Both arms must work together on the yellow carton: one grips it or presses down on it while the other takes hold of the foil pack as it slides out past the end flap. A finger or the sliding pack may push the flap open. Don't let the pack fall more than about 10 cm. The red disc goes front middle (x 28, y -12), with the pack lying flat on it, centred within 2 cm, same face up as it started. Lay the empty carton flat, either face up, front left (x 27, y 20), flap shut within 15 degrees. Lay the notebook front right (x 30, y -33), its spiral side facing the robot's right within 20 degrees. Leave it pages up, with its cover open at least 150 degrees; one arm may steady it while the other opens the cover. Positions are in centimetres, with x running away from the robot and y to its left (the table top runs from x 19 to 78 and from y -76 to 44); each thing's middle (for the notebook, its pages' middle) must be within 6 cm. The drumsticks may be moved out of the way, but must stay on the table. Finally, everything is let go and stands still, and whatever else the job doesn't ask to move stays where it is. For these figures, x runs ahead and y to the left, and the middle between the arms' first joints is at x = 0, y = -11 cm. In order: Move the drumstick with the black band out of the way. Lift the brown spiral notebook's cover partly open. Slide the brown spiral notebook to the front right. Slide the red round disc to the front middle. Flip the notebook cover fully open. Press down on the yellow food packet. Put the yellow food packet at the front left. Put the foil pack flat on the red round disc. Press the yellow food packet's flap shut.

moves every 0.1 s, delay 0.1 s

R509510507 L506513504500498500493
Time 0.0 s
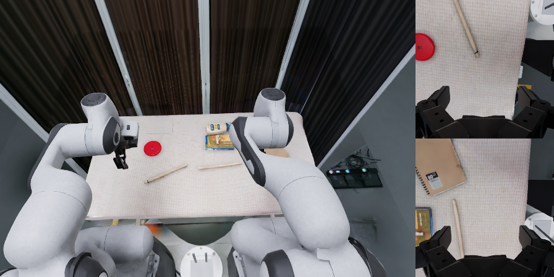C556 R546713376500600498504498400085e548626259 L417711371500600499508499400085e424626253

R517520515 L511526507500495500493
R526530521500500499500 L517538510500493500495
R525529518 L516536508499494500500
R527533519 L517540509499494500492
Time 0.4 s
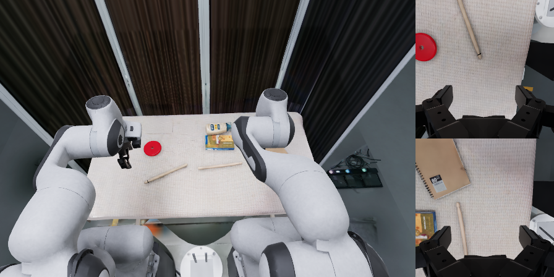C556 R549716379500600500503500400085e548624263 L419716373500600500511500401078e424625256

R528534521499498498500 L518541510499493499492
R531536524500498498500 L521545512499492499493
R526529519 L518537509499493499500
R527530520 L518539509499493499493
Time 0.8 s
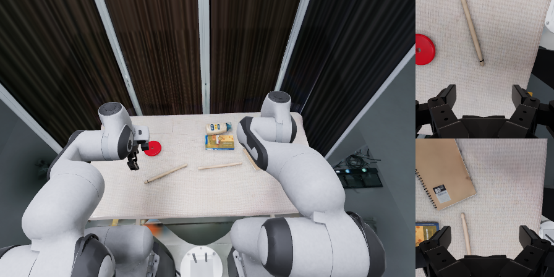C556 R556725385501600500503500400085e548621272 L423726376499600500517500401070e425623263

R528530522499498498500 L519540510499492499493
R532533526499498497500 L521544511499491499495
R527528521499498498500 L518537508499493499500
R528530522499498498500 L519539508499493499492
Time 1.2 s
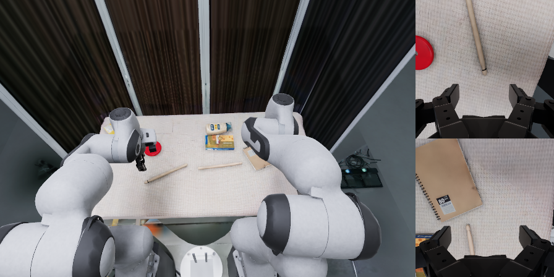C556 R562732390502600500503500400085e548619282 L427736379499600500523500403063e425620272

R529531524499498498500 L519541509499492499492
R532534527499498497500 L521545510499492499495
R527528522499498498500 L518538508499493499500
R528531523499498498500 L519540508499493499493
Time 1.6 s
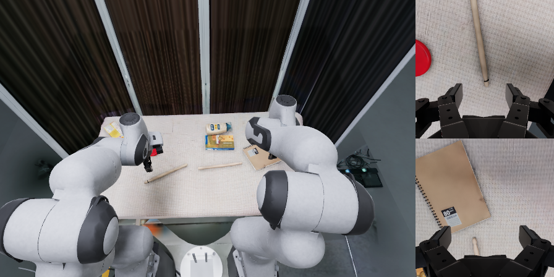C556 R568739395503600500503500400085e549618292 L431745381499600501529501404054e425619281

R530532524499498498500 L520542510499492499493
R533535526499498498500 L522545511499492499500
R527530522 L518538509499493499500
R528531523 L518539511498493500493
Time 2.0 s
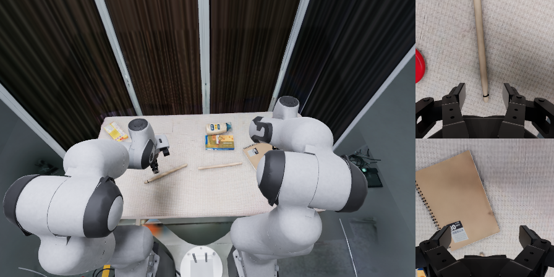C556 R576748402504600500503500400085e551620306 L436756384500600501536501407047e426619294

R528533525500498498500 L518541513499493500493
R531536527 L519545515499492500495
R525530522 L516539512499494500500
R526532522 L512528509498496500500
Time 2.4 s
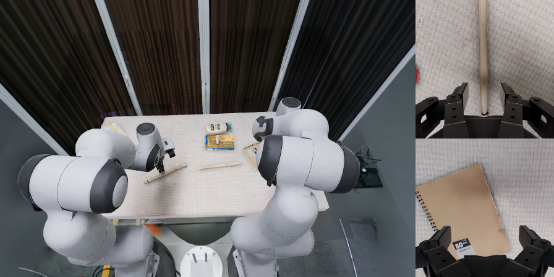C556 R583755407506600500504500400085e553622317 L440766386500600501542501409040e426620306

R526532524 L508517506
R526532524500499499500 L505509505
R525531523 L504505504
R518524517 L503504502
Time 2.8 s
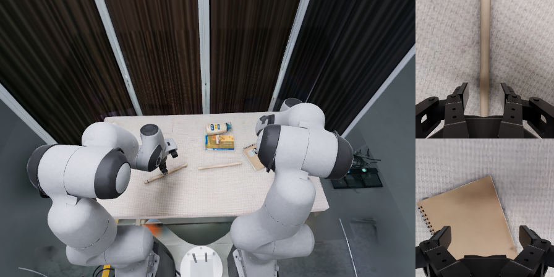C556 R589763413507600500504500400085e555626327 L442771388500600500544500410040e425622313

R515522514 L503505501
R513519512 L503505500
R512518511 L502504500
R511517510501499500500 L501503501
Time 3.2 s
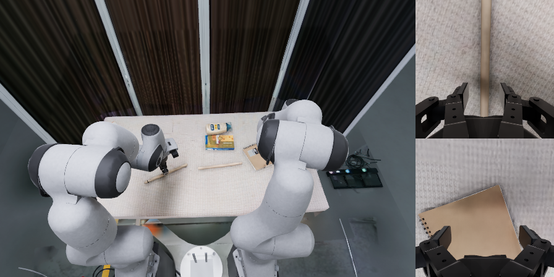C556 R593768416508600499504499400085e556630334 L443771388500600500544500410040e426623314

R510516509
R509515508
R508514508
R508514508501499499500
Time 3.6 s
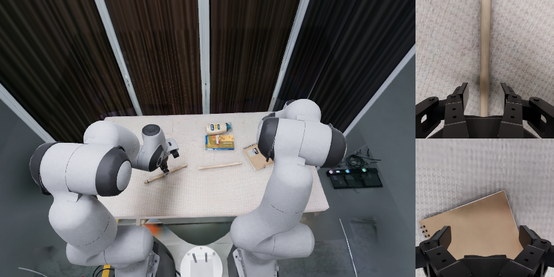C556 R595771418508600499504499400085e557632337 L443772388500600499544499410040e426623315

R507513507
R505511506
R505508504
R504506504
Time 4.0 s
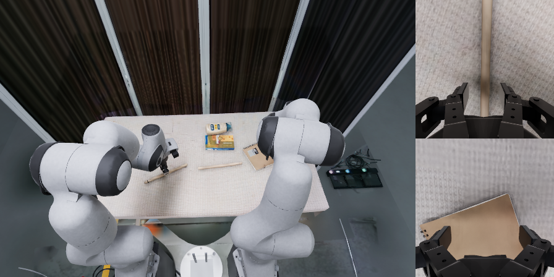C556 R596773419509600500504500400085e558633339 L443772388500600499545500411040e425623315

R504506503
R504506503
R503506502
R503504501
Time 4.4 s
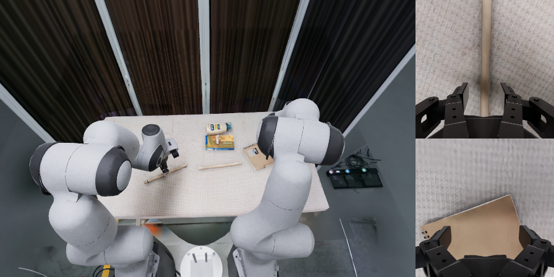C556 R596773420509600500504500400085e558634340 L443772388500600499545500410040e425623315

R502502501
hold
hold
hold
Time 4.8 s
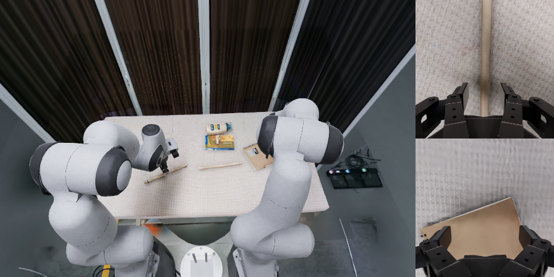C556 R597774420509600500505500400085e558634341 L443772388500600499545500410040e425623315

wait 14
L502510501500501500500
L504520503
L505526502
L505530501500500499500
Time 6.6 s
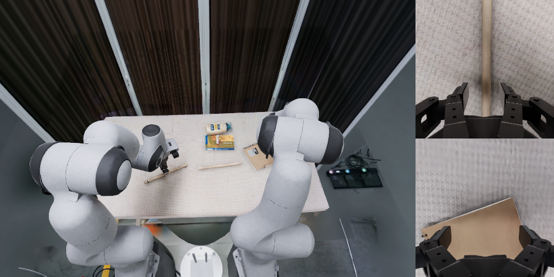C556 R597774420509600501505500400085e558634341 L443773389499600500543501410040e425623316

L504531501
L503530501
L503523501
R499500498 L503517502
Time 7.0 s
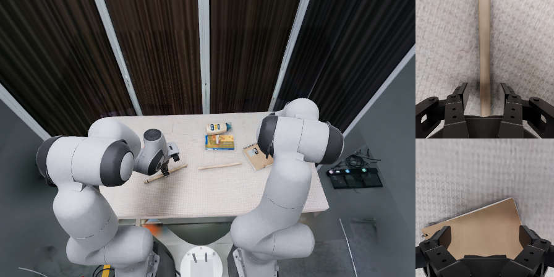C556 R597774420509600501505500400085e558634341 L443779388499600501542501409040e425626322

R499500498 L504511504
L504508505
L504507505
L503507505
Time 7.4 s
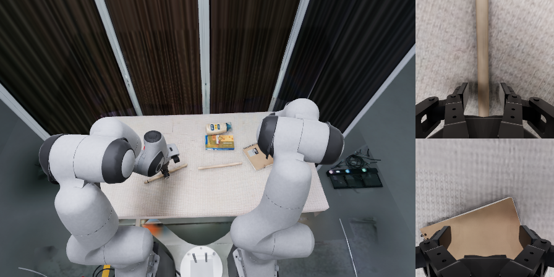C556 R597774420509600500505500400085e558634340 L443781388500600501542501409040e425627324

L503507503499499500460
L502507501499499500460
L501505500499499500464
L500503500500500500473
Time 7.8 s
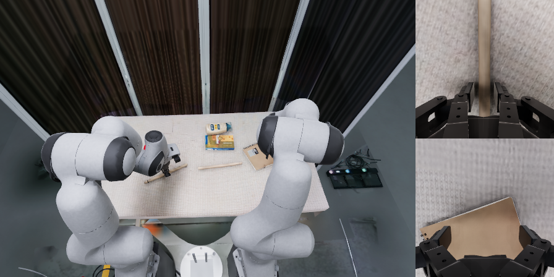C556 R597774420509600500505500400085e558634340 L444782388500600500543500410022e425627326

L500501500500500500483
L499501500500500500486
L499501500500500500486
L499501500500500500486
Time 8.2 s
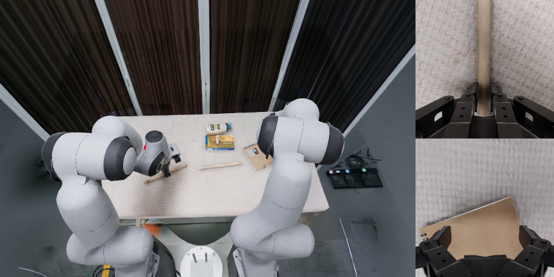C556 R597774420509600500505500400085e558634340 L444782388500600500543500410014e426627325

L499482500
L499464500
L501446503500499500490
L501431503499499500490
L505438512499495500490
L510451521499491500490
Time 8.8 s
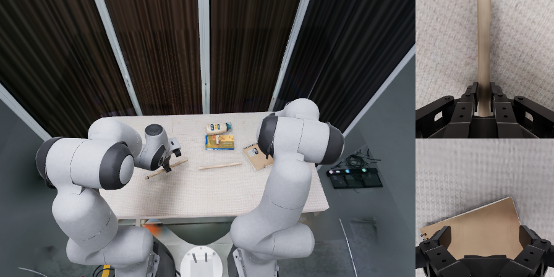C556 R597774420509600500505500400085e558634340 L446775391500600500545500411014e426625320

L514467527499488500490
L518482531498485500490
L521491534497484500490
L523498537496484500490
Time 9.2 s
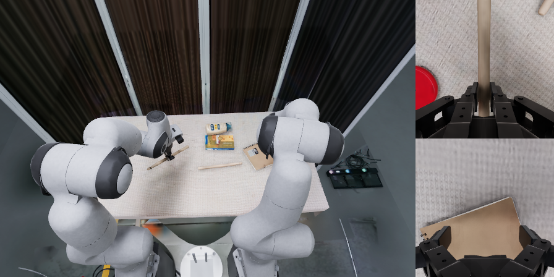C556 R597774420509600500505500400085e558634340 L449762402500600503557503418014e426623315

L519501527496488500490
L520502529496488500490
L520500531496487500490
L521498537497485501490
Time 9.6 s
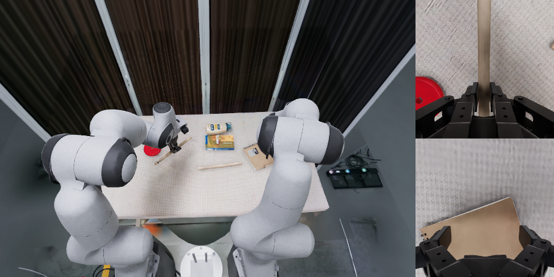C556 R597774420509600500505500400085e558634340 L455762412501600503568501427014e427626323

L517497529497489501490
L518497531497489501490
L519497533497487501490
L521496538497485501490
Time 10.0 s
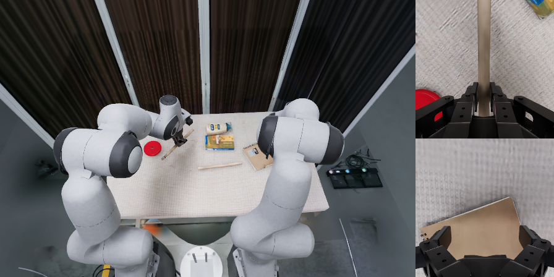C556 R597774420509600500505500400085e558634340 L460763422501600502577501436014e429631331

L517495530497489501490
L518498532497489500490
L519500534497487500490
L521502539497485501490
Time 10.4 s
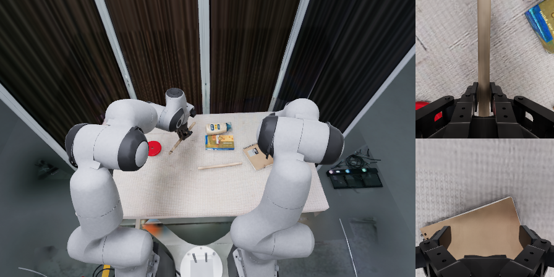C556 R597774420509600500505500400085e558634340 L465763432501600502585501447014e431636338

L517500530497489501490
L516506524498491500490
L513512520498492500490
L510518516498493500490
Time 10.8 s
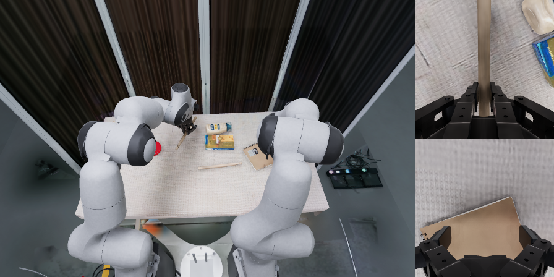C556 R597774420509600500505500400085e558634340 L470766441500600502591500458014e434643345

L509522514498494500490
L509524513498495500490
L509524513499496500490
L509524514500496500490
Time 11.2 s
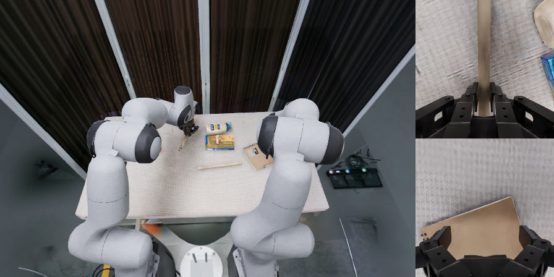C556 R597774420509600500505500400085e558634340 L471775444500600500593500464014e436649350

L509524514500496500490
L508514512500497499490
L507504510
L506501508501499499526
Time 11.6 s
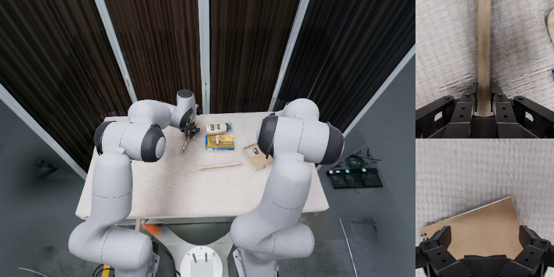C556 R597774420509600500505500400085e558634340 L472782446499600499594501467014e438654354

L506501508501499499526
L506501508501499499525
L508501506501499498516
L510480504501500498507
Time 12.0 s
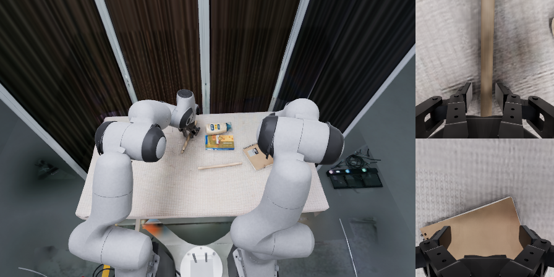C556 R597774420509600500505500400085e558634340 L471783447498600499595501468032e438655354

L509460502
L522445493501504497500
L533433480501508497500
L540441468501512496506
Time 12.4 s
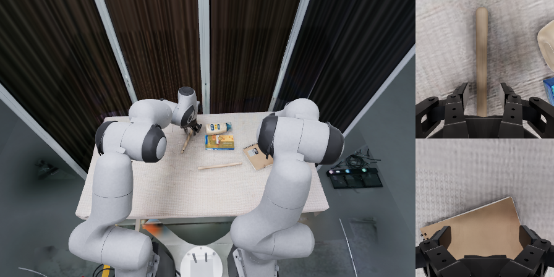C556 R597774420509600500505500400085e558634340 L476777450500600503594501467040e439654353

L542455460501515496506
L538470456500517497500
L524481464500514497500
L522487468501514497507
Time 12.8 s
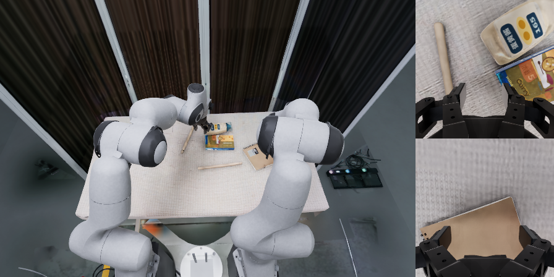C556 R597774420509600500505500400085e558634340 L489767444503600505590499457046e441647348

L524489469503516496507
L530489467503518496500
L522487471503514497500
L524486471503515497506
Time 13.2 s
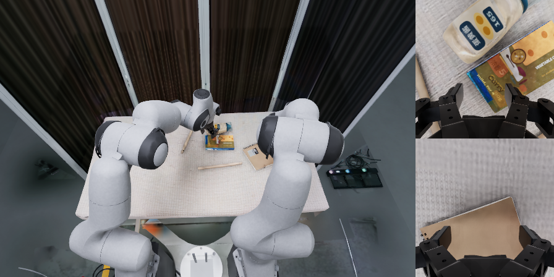C556 R597774420509600500505500400085e558634340 L498768438507600507584497445053e442646346

L525486471504516497506
L530487468504518496500
L521487473503514497500
L522487472504515497506
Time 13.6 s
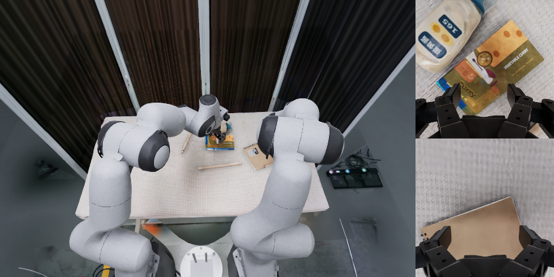C556 R597774420509600500505500400085e558634340 L510768431513599509575496434059e444645344

L524487472504516497506
L529487470505518497500
L520487474504514498500
L522490474504514498505
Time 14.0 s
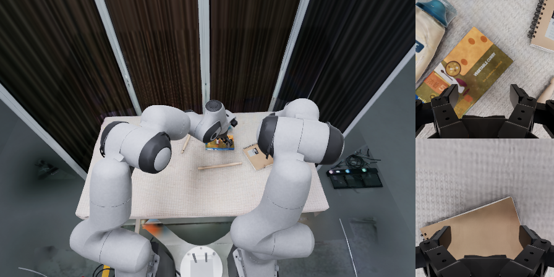C556 R597774420509600500505500400085e558634340 L520769425518598510565496424065e446645343

L524492474504514498505
L529494472504516498500
L522494477503512498500
L524499477503511498500
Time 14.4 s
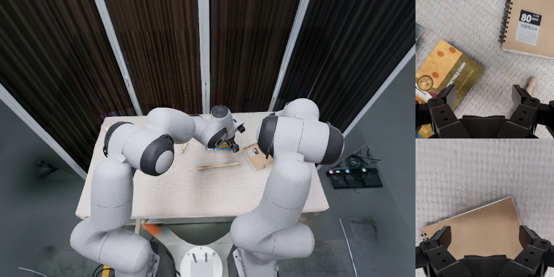C556 R597774420509600500505500400085e558634340 L529769419521597511556497417070e449645342

L524503479503511498500
L525505480503510498500
L519503484502508499500
L517502487502507499500
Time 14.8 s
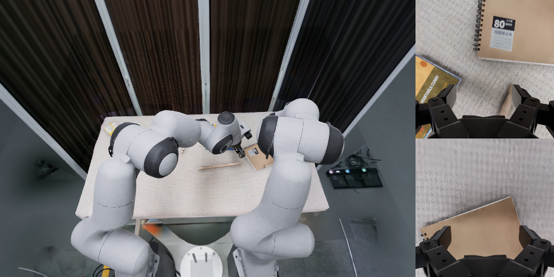C556 R597774420509600500505500400085e558634340 L537771413524596511550498413070e452646342

L514500491502506499500
L513498493502506499500
L512498495502505499500
L511497496502505499500
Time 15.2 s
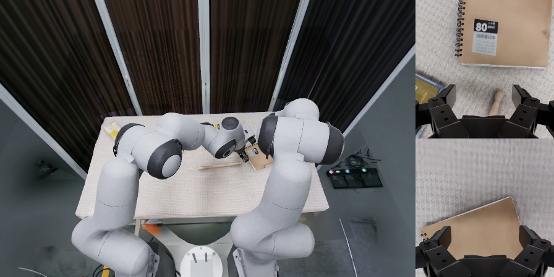C556 R597774420509600500505500400085e558634340 L542774409525596511546498411070e454648342

L510497497502504500500
L509496497502504500500
L509496498502504500500
L508496498502504499500
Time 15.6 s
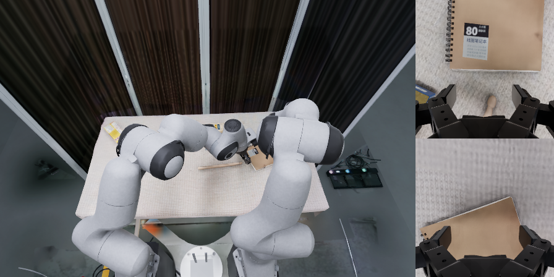C556 R597774420509600500505500400085e558634340 L545775407526596511543499410070e456649342

L506495499502503499500
L504494500
L502493501
L501492502
